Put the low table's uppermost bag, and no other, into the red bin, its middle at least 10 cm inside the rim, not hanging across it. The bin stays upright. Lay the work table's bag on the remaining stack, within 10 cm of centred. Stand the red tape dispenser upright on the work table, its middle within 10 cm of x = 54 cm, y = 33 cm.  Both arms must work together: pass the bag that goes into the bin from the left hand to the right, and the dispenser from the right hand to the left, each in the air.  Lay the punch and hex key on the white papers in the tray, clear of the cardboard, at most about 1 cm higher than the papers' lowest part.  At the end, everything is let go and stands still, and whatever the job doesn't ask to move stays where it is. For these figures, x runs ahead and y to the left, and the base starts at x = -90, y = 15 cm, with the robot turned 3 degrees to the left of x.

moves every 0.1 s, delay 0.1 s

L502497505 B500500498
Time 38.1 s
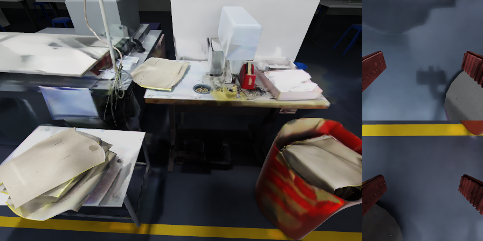C543 R602745268502596528600500495093e603634163 L399746252501596527600501495092e391627153 E500542

R498501501 L507493510501501501500
R498501500 L510486521501503503500
R498500500 L512480531501504504500
R498500500 L517474542502505505493
L519471546503505505493
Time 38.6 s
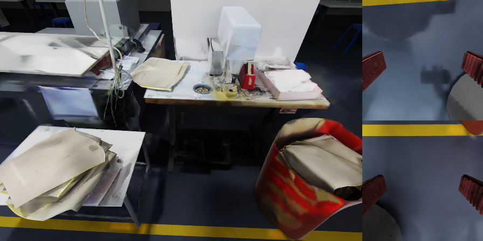C543 R603745268502596528600500495093e603634163 L401740261497596528599506491090e393630158 E500542

L520470549503505505493
L519470549503506506495
L519469550503506506494
L519469549503505506500
L518468548503505507495
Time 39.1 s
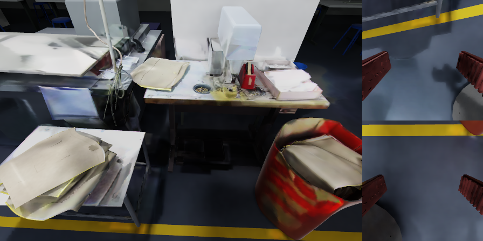C543 R603745268502596528600500495093e603634163 L409726286489594533597517482079e398636173 E500542

L517468548503506508500
L514467546504506510495
L512466545506506512495
L509466543507507514494e501504535
L506466542507507516496e498503535
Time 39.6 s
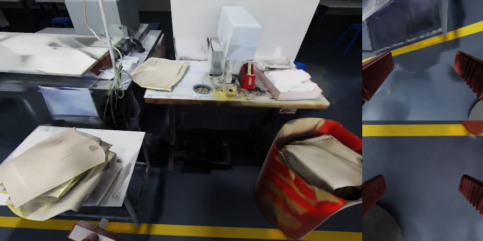C542 R604747271501596528600500497093e606637166 L417712308476588541590537475071e406643190 E500542

L502466540508507519494
L501464539509507521495
L498464536510507523494
L496463536511507524495
L494463534511507526494
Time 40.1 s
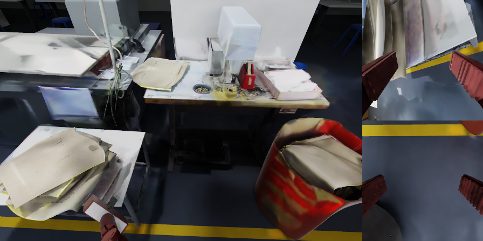C542 R604747271501596528600500497093e606637166 L416695329452566558565571474062e405643206 E500542

L493461534512507527495
L493462532512507527494
L493464531512507526495
L495470526510506521495
L497475521508505517500
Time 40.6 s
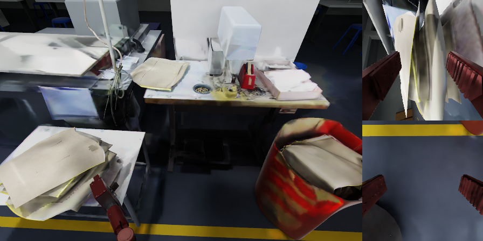C542 R604747271501596528600500497093e606637166 L410678345438525575521597486053e401642219 E500542

L499482513506503511500
L501488508504502507500
L503494503501501503500
L504497500
L504499500
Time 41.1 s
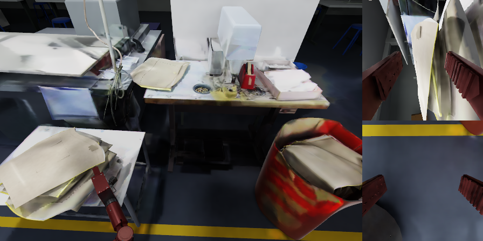C542 R604747271501596528600500497093e606637166 L408672351439510579505600492051e398640224 E500542

L504498500
L504498499
L503499500
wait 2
L498501504
L495503508500501500500
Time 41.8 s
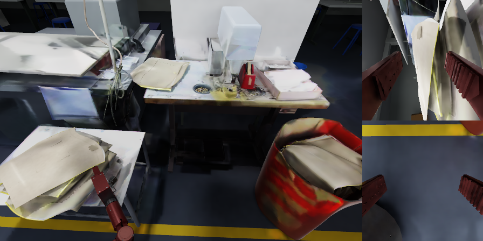C542 R604747271501596528600500497093e606637166 L408671351439509578505600492051e398640225 E500542

L489506516500503500500
L485509524501504500500
L483508525
L484506524500502500500
L487503521
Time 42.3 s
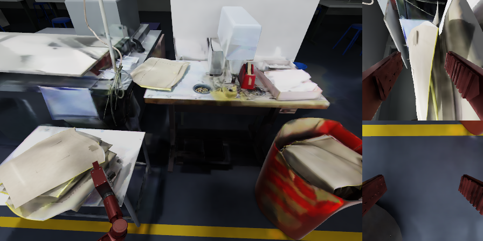C542 R604747271501596528600500497093e606637166 L403675361443509582505600492051e395639229 E500542

L487502518
L488501518
L488501518
L491501514
L494500509
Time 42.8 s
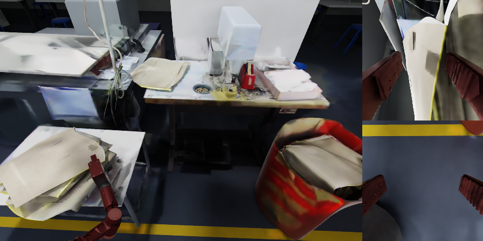C542 R604747271501596528600500497093e606637166 L397676370444509582505600492051e394636235 E500542

L497500505
hold
hold
hold
hold
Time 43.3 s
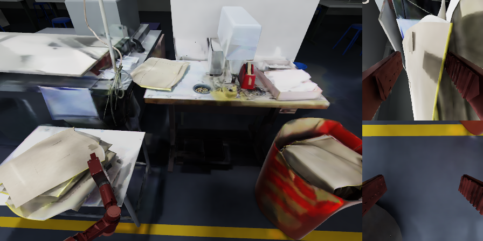C542 R604747271501596528600500497093e606637166 L396676372444509582505600492051e394636237 E500542

L500500500500500500460
L500500500500500500460
L500500500500500500470
L500500500500500500484
L500500500500500500491
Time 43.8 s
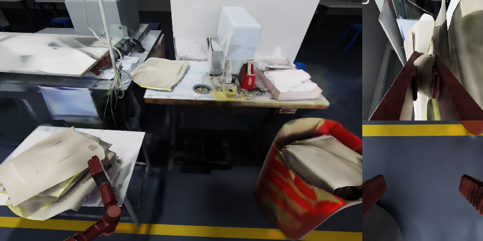C542 R604747271501596528600500497093e606637166 L396676372444509582505600492009e394636237 E500542

L500500500500500500491
L501501499500500500491
L502495498
R500500501 L504489498
R494493508503497502500 L509478496
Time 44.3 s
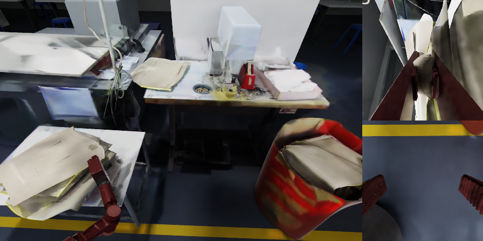C542 R604747271501596528600500497093e607637166 L396674372444509582505600492009e394636237 E500542

R488486515505495503500 L512469494
R481477526508491505500 L515463497497498498491
R475470534511488507500 L517461500495497496491
R473467537512488508500 L521457505493495493491
R473466538512487508500 L524454509490493491491
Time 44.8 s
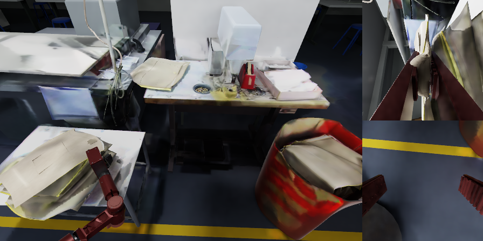C542 R594737282488591540599508512093e612636166 L402657370441516579508599486009e396636237 E500542

R473465537512487508500 L529452511488494490491
R473465536512488508500 L532453510487496491491
R472464534512488507500 L536458504486502493491
R472462532513489506500 L539464498486508494491
R472460528514490504500 L544473490486515496492
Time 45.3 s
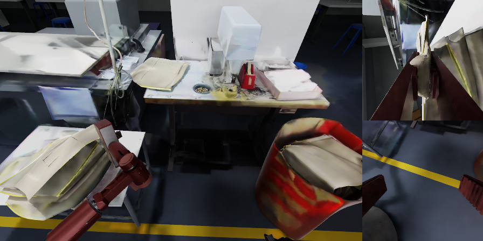C542 R579718301465577554591516538093e622636173 L418635374442542569522591464009e412630250 E500542

R472460524514490504500 L548479484486520498492e500495507
R471458521514491503500 L551484479486524499492e493498505
R472457519514492502500 L551487476486528500492
R471455514515492501493 L552488474486529499492
R471454512515493500493 L553488474486528499492
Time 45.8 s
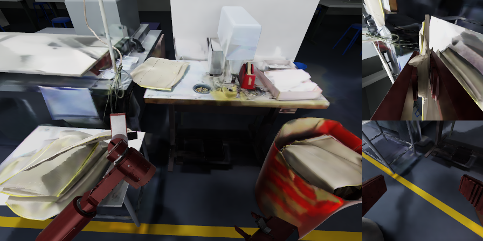C542 R564696313451559564582507556091e625636177 L444625364473563573503576435009e414628253 E500543

R470453508515494499493 L553488474486528500492e501487519
R470451506516494499495 L553487474486529500492e499482525
R470451504516495499495 L551486475486529500492
R470451504516495498500 L552486474486528500492
R471451504517495498494 L552486474486528500492e510474528
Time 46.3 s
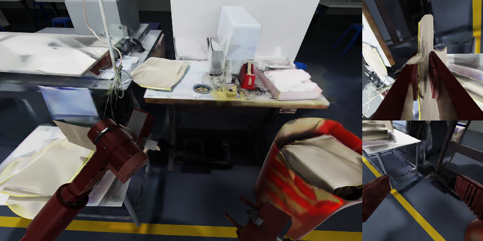C542 R548670317445540573576487564081e626636177 L472620349509582557465556425009e417621262 E500543

R471450503517495498495 L550487475486528500492e506470530
R471452502515495498494 L541488480489523500492
R472453503515496498495 L533490484492518500492
R476461503513496499495 L523493488495512500492e498482516
R480468503511497499500 L514495493497508500492e489484516
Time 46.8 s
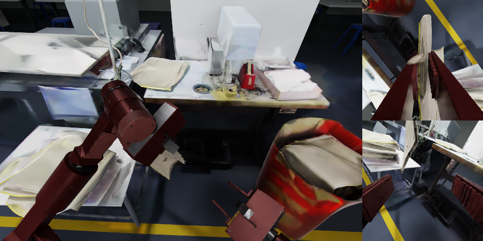C542 R533645319439520577569466564073e626637181 L494614338528591530436542436009e423610272 E500543

R488479502507498499500 L504498498498504500492
R493488500504499500500
R496494500 Le492496504
R499499500 Le492496504
R500500500
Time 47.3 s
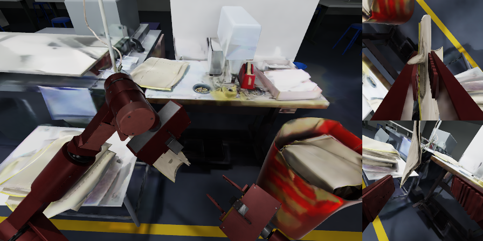C542 R528637319437513577567460562071e626638185 L496613336530592526433540437009e420605276 E500543

hold
hold
hold
hold
hold
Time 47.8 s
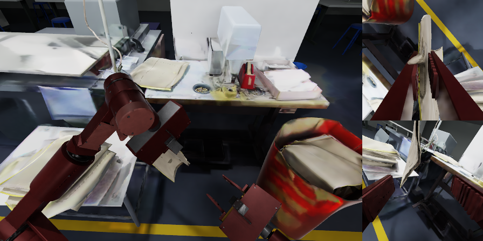C542 R528637319437513577567460562071e626638185 L496613336530592526433540437009e419605277 E500543

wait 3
R496501504
R491503507
R481504515500500500494
R474506522500500500494
R469506526500500500493
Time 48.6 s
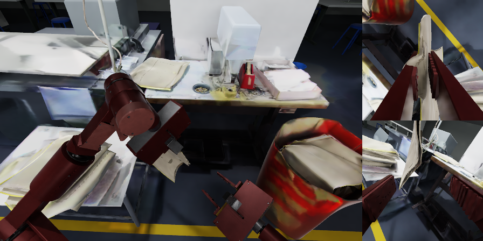C542 R523638324438513577567459561067e620641189 L497613336530592526433540438009e419605277 E500543

R468506527500500500495
R471504526
R474504524
R478503522
R481502521
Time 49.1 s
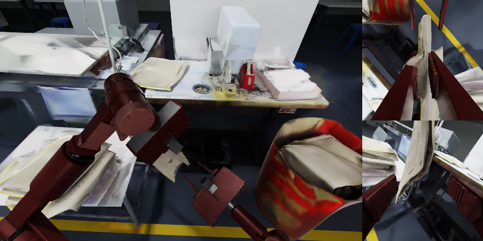C542 R509642337438513577567459562063e605645202 L497613336530592526433540438009e419605277 E500543

R483503521
R483503521
R487501515
R491501510
R496501505500499500460
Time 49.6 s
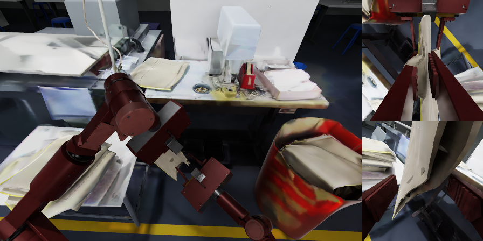C542 R501643347438513577567459562063e599645212 L497613336530592526433540438009e419605277 E500543

R499500501500500500460
R500500500500500500460e494501496
R500500500500500500472
R499500500500500501481
R500501500500500500482
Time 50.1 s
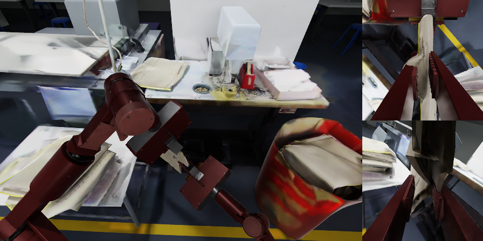C542 R500643347437513577567459562019e597645213 L497613336530592526432540438009e419605277 E500543

R500500500500500500482
hold
hold
hold
hold
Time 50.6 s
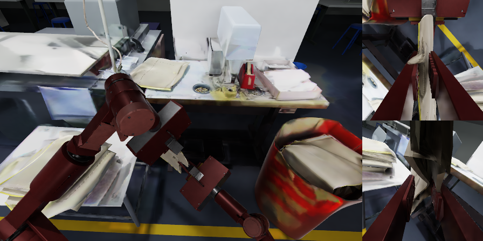C542 R500643347437513577567459562019e598645213 L497613336530592526432540438009e419605277 E500543

hold
L500501500500500500537
L500501500500500500537
L500500500501501500521
hold
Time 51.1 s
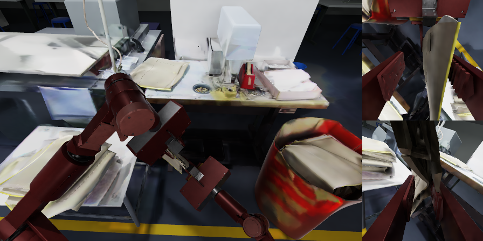C542 R500643348437513577567459562019e598645213 L497613336530591527433540437045e419605277 E500543

hold
hold
L498495498
L496489497
R502501500 L492477493
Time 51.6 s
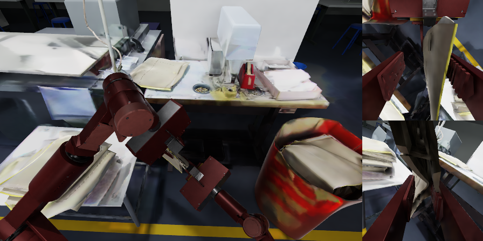C542 R500643348437513577567459562018e598645213 L496612336530591527433541438045e419604277 E500543

R503501500 L489466490e489478517
R513500499501501497490e500501491 L482466493502498499500e480480516
R524499499502501495490e504501487 L475472499504497499500
R539499499502502493490 L466489508507495497500
R550499498503503491490 L459503516510492495500
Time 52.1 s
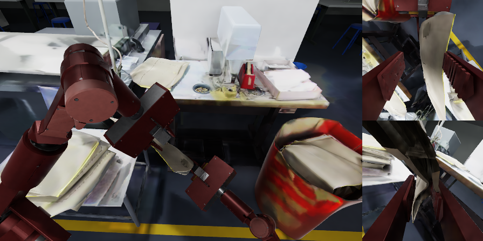C542 R507642347438514577565454560018e600645210 L487598333531590532435545438045e411600281 E500543

R557500498504503490490 L453516522511490494508
R559500498504502489490e543494489 L451521524512490494508e449533470
R560499498504503489490 L449523525512490494507e449533464
R560498498505503489490 L449522525513490494505
R559499497504503489490 L449523524513490494506
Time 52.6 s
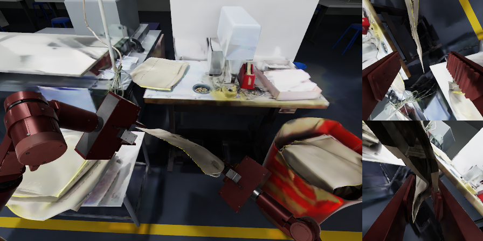C542 R537641346446519582558438553018e618642203 L463605346533576556452565440056e389614268 E500542

R559499496503503490490 L449523524512490494500
R558499494503503490490e544482485 L449523524512490494505
R559499493503504490490 L450523523512490494500
R558498491502504490490 L450524523512490494505
R558499489501504490490 L450523524513490494500
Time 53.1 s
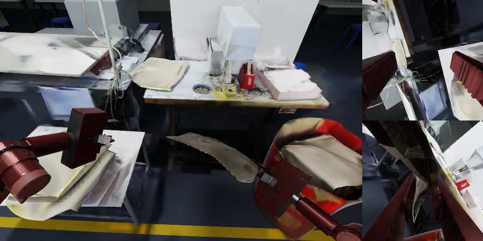C542 R567640343455523586548425546018e639633195 L437615360529556578471583451065e372627243 E500542

R557499487501504490490 L450523523512490494506
R557499486501505490490 L450523523512490493505
R557499484500506490490 L451523522512491493506
R556499482499506491490 L453522521512491494500
R555499480499506491490e527466473 L461518518510492495500
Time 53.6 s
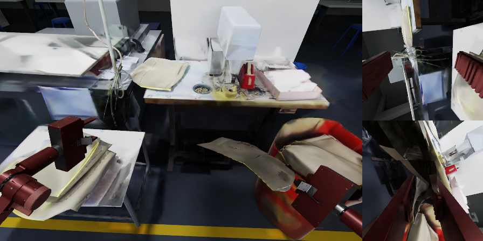C542 R597639336467529590538417541018e654620182 L411625373519532593489594469076e370634222 E500542

R555499479498506491490e526463472 L469515515508494496500
R555499477498506491490 L480509510505496497500
R555499477498506492490 L488506506503497498500
R555500476498506492490 L496502502
R555499476498507491490
